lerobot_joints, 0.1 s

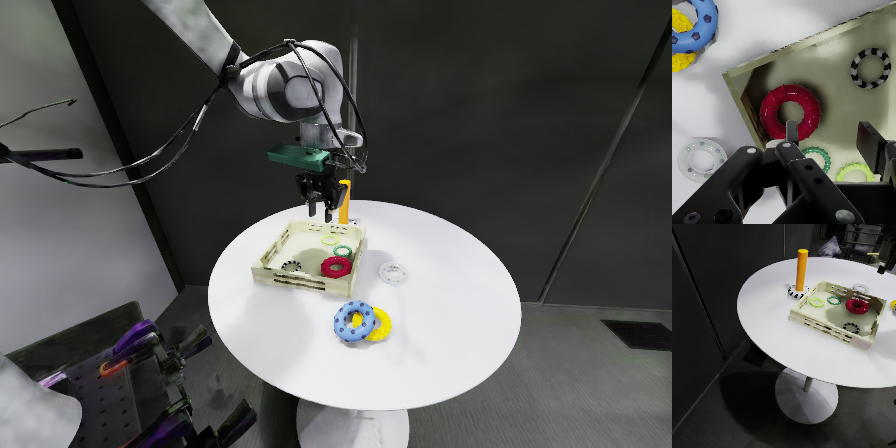R joints 8 13 -7 -121 4 132 -10, 564 20 204, -3 2 -100, -18 98 2, 48. Camera 215 -397 477, 61 63 -48, 72 -70 0
{"j1.pos": 8.1, "j2.pos": 12.9, "j3.pos": -6.7, "j4.pos": -121.1, "j5.pos": 4.0, "j6.pos": 132.0, "j7.pos": -10.5, "grip.pos": 55}

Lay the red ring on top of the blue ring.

{"j1.pos": 9.5, "j2.pos": 25.1, "j3.pos": -5.8, "j4.pos": -115.8, "j5.pos": 4.4, "j6.pos": 140.7, "j7.pos": -7.5, "grip.pos": 55}
